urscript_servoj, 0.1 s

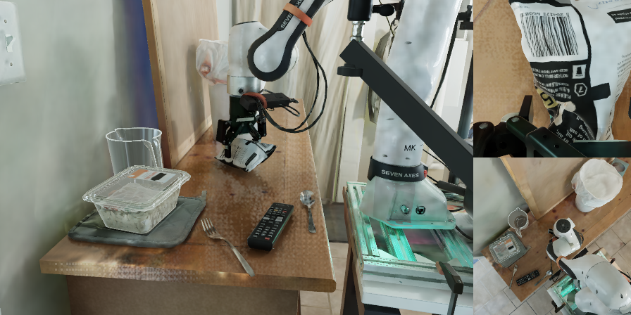R joints -12 -8 5 -157 0 148 37, 396 -49 34, 1 1 -100, 69 72 1, 88. Camera 215 1003 356, 17 -94 -29, -98 -18 0
servoj([-0.2062, -0.1459, 0.0823, -2.7393, 0.0072, 2.5889, 0.6445])
rq_move(0)

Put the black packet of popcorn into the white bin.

servoj([-0.2105, -0.1143, 0.0859, -2.7291, -0.0159, 2.6048, 0.6531])
rq_move(11)
